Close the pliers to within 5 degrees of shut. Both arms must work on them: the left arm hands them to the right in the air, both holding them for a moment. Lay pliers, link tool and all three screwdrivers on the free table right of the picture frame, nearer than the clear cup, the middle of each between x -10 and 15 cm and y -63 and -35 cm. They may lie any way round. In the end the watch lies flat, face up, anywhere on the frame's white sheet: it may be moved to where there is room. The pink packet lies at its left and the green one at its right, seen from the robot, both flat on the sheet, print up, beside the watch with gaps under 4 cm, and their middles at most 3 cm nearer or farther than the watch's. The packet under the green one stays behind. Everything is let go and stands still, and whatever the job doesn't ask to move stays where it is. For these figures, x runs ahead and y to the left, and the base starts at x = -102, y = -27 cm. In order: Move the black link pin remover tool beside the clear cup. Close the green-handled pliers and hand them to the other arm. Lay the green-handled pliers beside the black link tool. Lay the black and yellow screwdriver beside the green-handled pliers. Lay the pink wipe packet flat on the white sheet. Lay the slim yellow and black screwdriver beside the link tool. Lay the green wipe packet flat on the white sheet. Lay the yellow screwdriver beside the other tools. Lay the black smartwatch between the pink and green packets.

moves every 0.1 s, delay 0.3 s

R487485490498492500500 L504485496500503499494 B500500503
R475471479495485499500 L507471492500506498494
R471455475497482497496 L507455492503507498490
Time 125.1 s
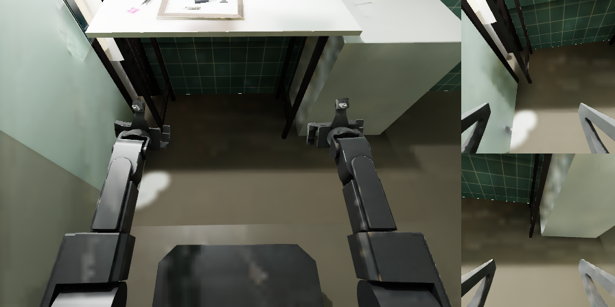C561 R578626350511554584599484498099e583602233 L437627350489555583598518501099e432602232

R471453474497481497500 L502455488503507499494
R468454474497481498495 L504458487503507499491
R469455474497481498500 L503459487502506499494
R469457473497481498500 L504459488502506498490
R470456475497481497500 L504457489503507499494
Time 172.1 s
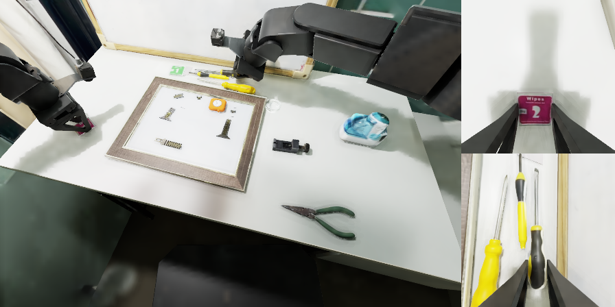C560 R505596368462583540521465591021e587538309 L414599326511599511571500429036e371523259

L500502500
L500502500
L500502500
L500502500
L500502500
L500502500
L500502500
L500502500
L500502500
L500502500
L500502500
R500495500 L500499500
R500491500 L500496500
R500486501 L500493500
R500483501 L500490500
R501474500 L500487502
R501464499 L502485502
R505463490503500502490 L503478504502504499490
R514468482503501502490 L503471505503507499490
R520481471 L502468507504509499490
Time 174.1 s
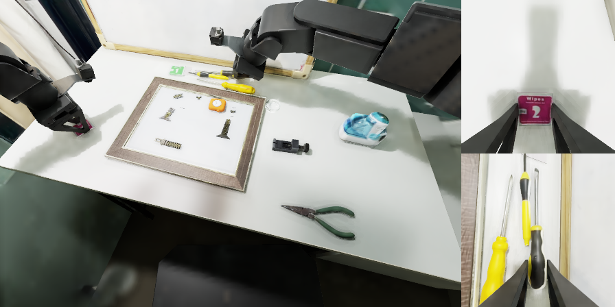C560 R504594366464585537520468593021e588537308 L413598325509599508571500429036e371522258

R517486468 L501469506504510498490
R515490466e529511482 L505471507504510498490
R515496464e528514481 L507473508504510499490
R516496466 L514477509504511499490
R517493467 L521479509504511498490
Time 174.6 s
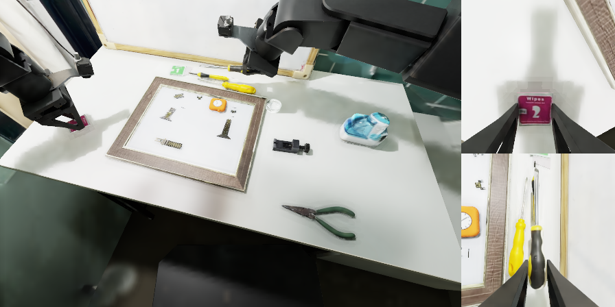C560 R510585356464585540521466592021e598535304 L415592323510599505558498418036e371521259

R517491468 L528482509503511498490
R517493466 L530483508503511498490
R518494466 L532484506504511497490
R518494466 L532486504504510497490e507493515
R517494466 L532486504504511498490e508491516
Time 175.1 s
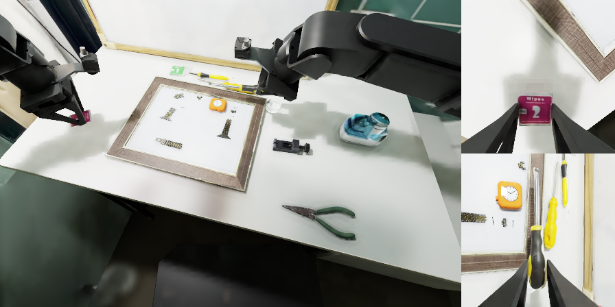C560 R518585340464585539521467592021e610540296 L421588324510599503543498410036e373520262

R517494466 L530488503503513500490
R517494466e522506475 L531491501502514499490
R518494467e522506474 L530491501502513499490
R517494466 L529490503503511499490
R517493467 L529490502503511499490
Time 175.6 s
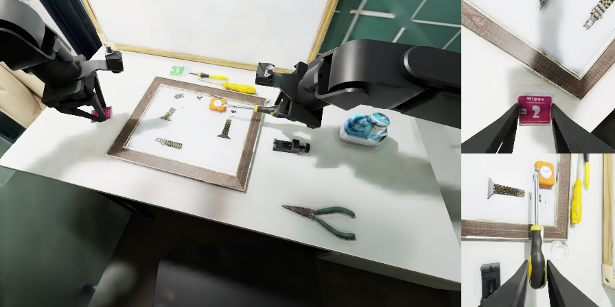C560 R525585324463585539520467592021e619541287 L433586324513599502527498404036e376519269

R517493466 L529491501502511499490e513491519
R517494465 L529492502502511500490e514490519
R517495465502501500490 L528492502503512500490
R517495465 L529495501503513499490
R515497462 L524498500502514499490
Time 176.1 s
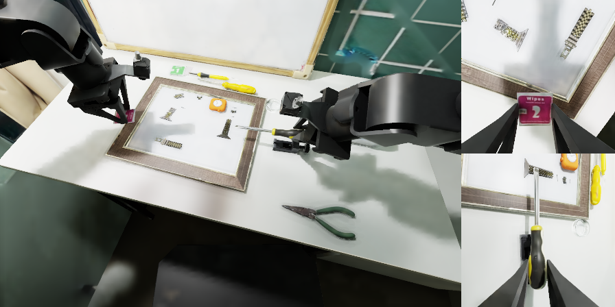C560 R533585308463584539521467592021e628542276 L445587323514599499511498401036e381520277

R516497464 L521501500502515499490
R516501463 L513505502501513499490
R516503464 L506508504501510500490e509500510
R511502474e511496476 L501508504500504500490e505500506
R508508486e507501482 L500506502500503500490
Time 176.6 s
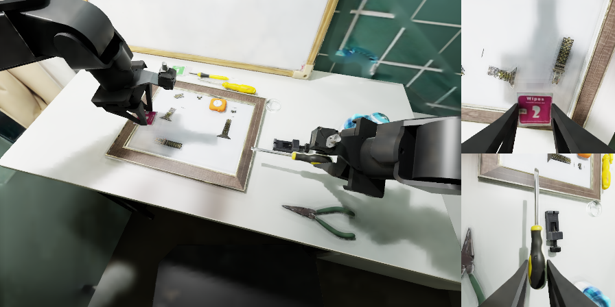C560 R540584293463583542523464591021e636541264 L456587322514599498486500401036e387520285

R506512497 L502504504501503499490
R510515499 L502506504500503499490
R511511502 L503503504
R510511504499502498490 L503501504
R507511505 L502501504
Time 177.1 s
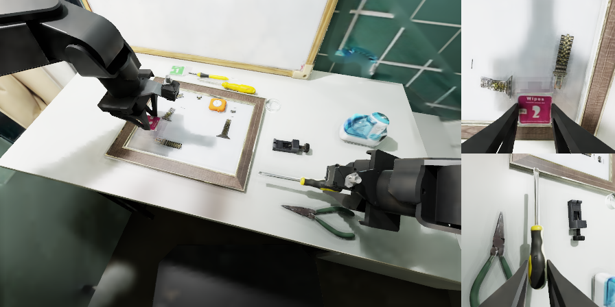C560 R543588284461583540521465591021e639541256 L456592322513599496477500403036e389521287

R508513505 L503501503
R507511504 L503500504
R506510504 L503500504
R506509505 L503501504
R505510504 L503501504
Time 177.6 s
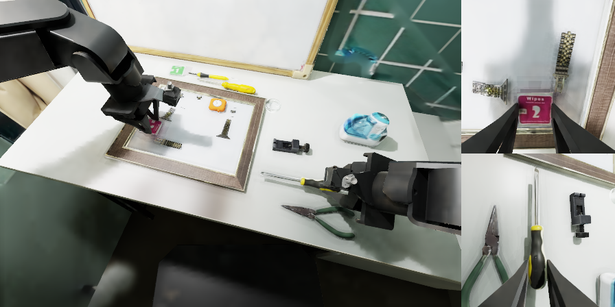C560 R544592285461583541522466591021e640541254 L456595322513599495476499403036e390523288

R505508503 L503499504
R505506502 L503497504
R504503502500501499519 L503496505
R504503502500501499519 L503496505
R504503501500501499517 L503496505
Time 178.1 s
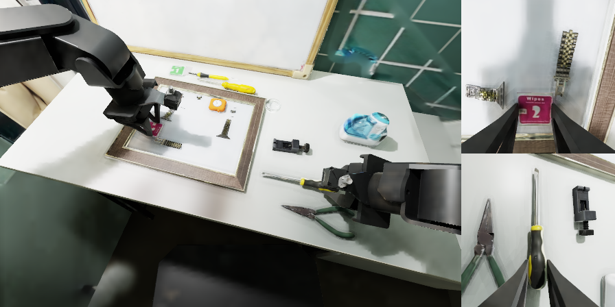C560 R545595286462583541522466591021e640541254 L456597322513599495476498403036e390524288

R504503501 L503497504
R503502501 L502498502
R502502501 L501499501
hold
hold
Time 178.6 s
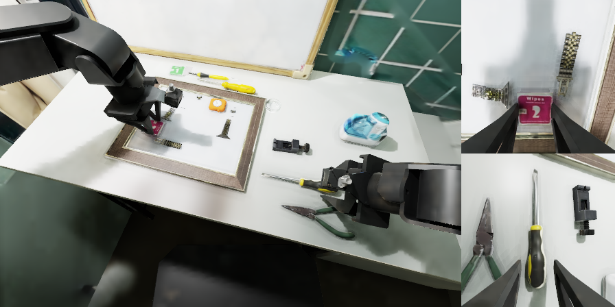C560 R546595286463583541523466591038e640541254 L456596323513599496476499403036e390524288

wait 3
L500500500500500500514
L500500500500500500510
L500500500500500500507
hold
hold
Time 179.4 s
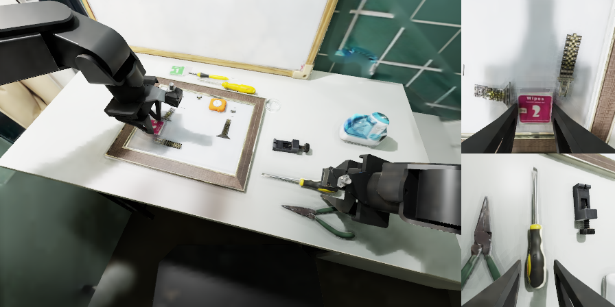C560 R546596286463583541523466591038e640542254 L457596323514599496476500403042e390524288

hold
R500495499 L500495500
R499491497 L500491500
R498486495 L500487501
R497482495 L500485501
R495474493 L500481502502496497500
R494467494501499501500 L500480500501491495500
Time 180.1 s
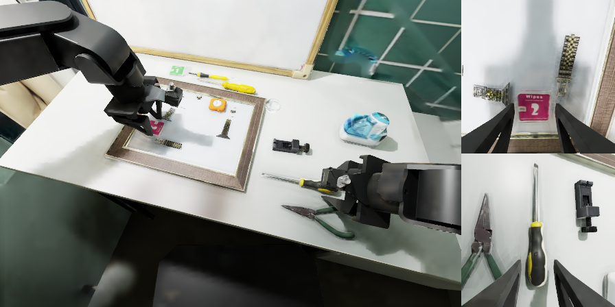C560 R546596286464585540523467591038e640541254 L457596323514599495476499403045e390523288

R487466508502498501500 L498479498501488493500
R482470522502498500500 L496478499502486492500
R477478533502498501500 L496480495502486491500
R478485539503499502500 L496483491502486491500
R484492542502501500496e483511528 L496488484500486490500
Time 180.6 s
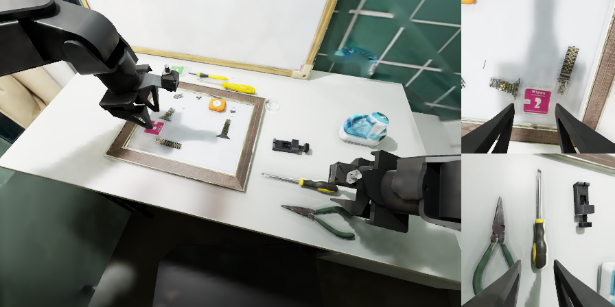C560 R546589283468588535523471593038e639539256 L458589324521598498490500401045e387521284

R483493541501500500500e482509529 L496492479500487491500
R480493540501500501500 L495497474499487491500
R482492541501501499500 L496496473499487491500
R480492538 L496498480498493495500
R478492538501500500500 L499499486
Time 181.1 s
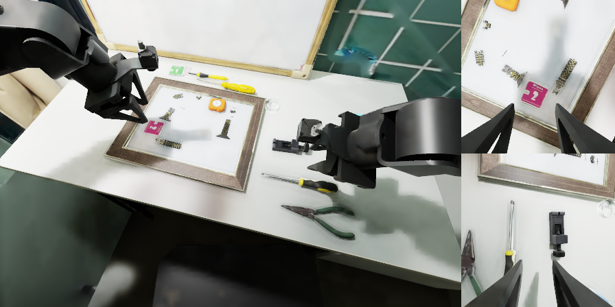C560 R537586298467589532520473594035e631544270 L456583322535593509518503402045e379520273

R478493536499500500500e477490532 L502499494
R478493536e476486532 L502499494
R479494535500500498500 L502499494
R477497531 L502499494
R475495533499500499495 L502499496
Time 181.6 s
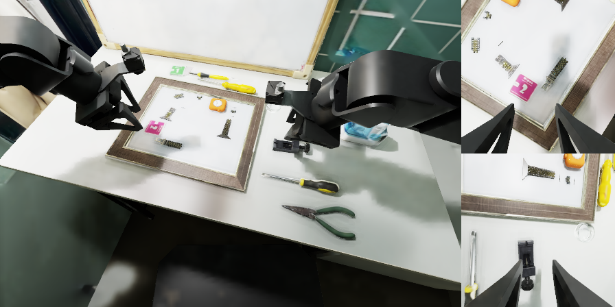C560 R528585314469590531520475595035e621545284 L454583317539591513528501404045e375520266

R476495532499500499495 L501500497
R476494534500500499500e473481526
R476495532499500499500e472478525
R479493534500500498500
R476494532499500499500
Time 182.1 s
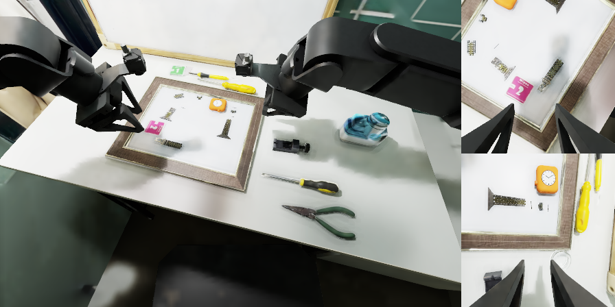C560 R518586328470591528520478595030e609542296 L455582316540591512527500404045e375520266

R476495531498500499500
R475493532
R476493534499501499500e467481519
R476494532e465480518
R477492534500500498495
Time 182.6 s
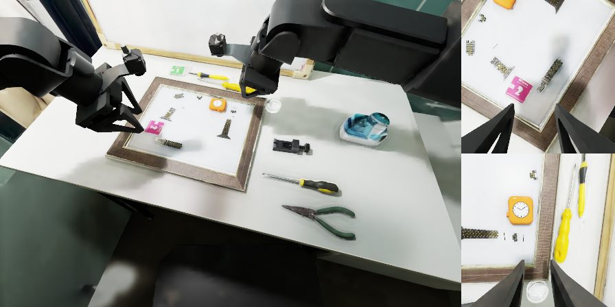C560 R508586342473593524519480596030e596536305 L455582316540591511527500404045e375520266

R477493532499500498495
R478496532
R480497528500501499500
R485497522
R488498517499501500500
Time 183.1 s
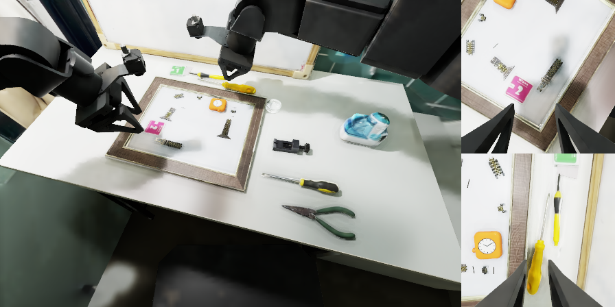C560 R498586356475595521518483597025e581531312 L455582316540591511527500404045e375520266

R490499514
R491500512500500499500
R492498508
R493497506
R494497504501499500500
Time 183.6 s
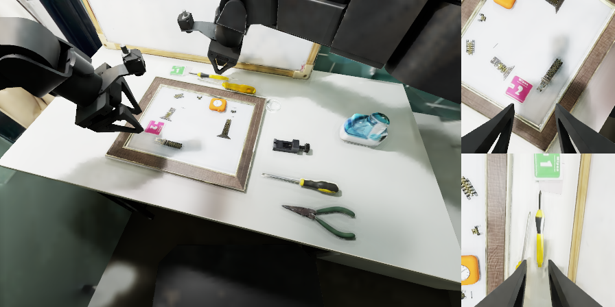C560 R493590364476595519519486597025e570530315 L455582316540591511527500404045e375520266

R495499503
R494501502
R493502501500499500500
R493499500
R493497500
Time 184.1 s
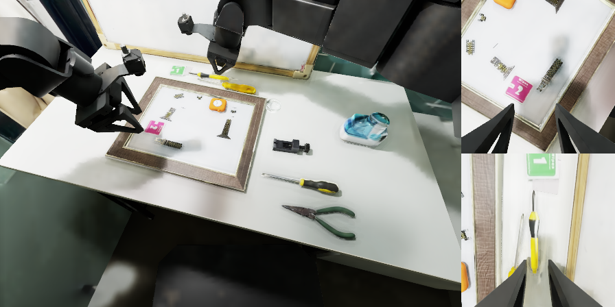C560 R493592366477596519519485597025e567530315 L455582316540591511527500404045e375520266

R494496499
R494496499
R493496498
R493496498
R495496499
R497497499
R498499499
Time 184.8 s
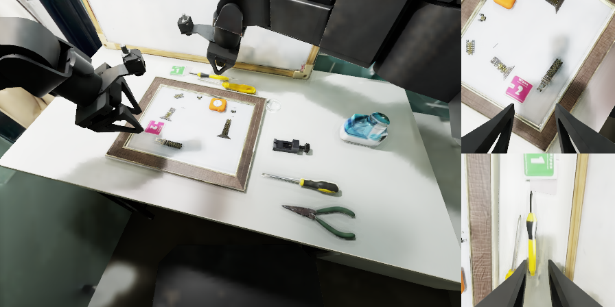C560 R492592367478596519519485597025e566530315 L455582316540591511527500404045e375520266

R498499499
R498499499
hold
hold
hold
R502504499
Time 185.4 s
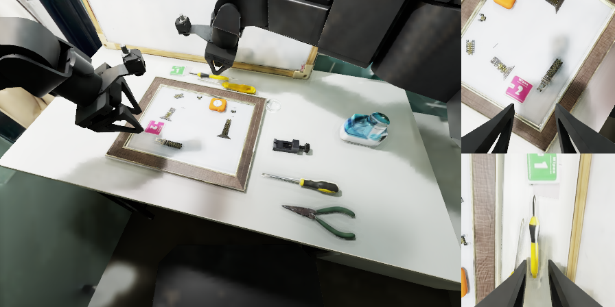C560 R491592366477596518519486597025e565530315 L455582316540591511527500404045e375520266

R503507499
R504507499
R505508501
R505511501
R505512501
R505514500
R505515501
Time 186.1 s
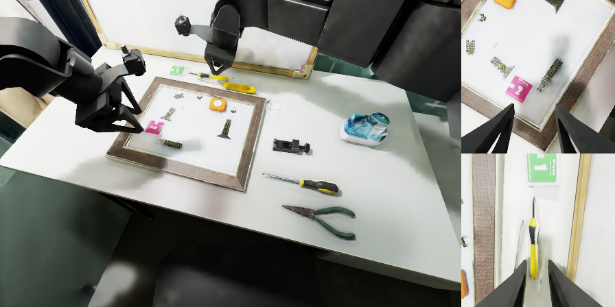C560 R491592367476595519518485597025e565530315 L455582316540591511527500404045e375520266

R505515501
R504512501
R503508500
R503506500
R503506500
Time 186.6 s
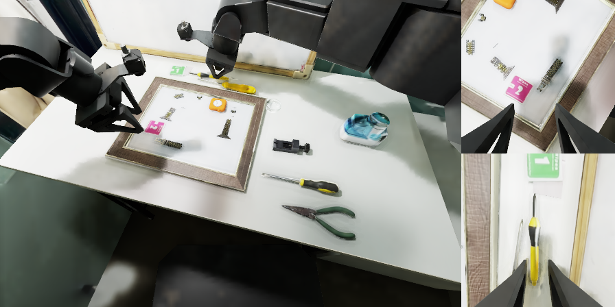C560 R491596367476595519518485597025e565532315 L455582316540591511527500404045e375520266

R503506500
R503506500
R502505500
R502504500
R501502501
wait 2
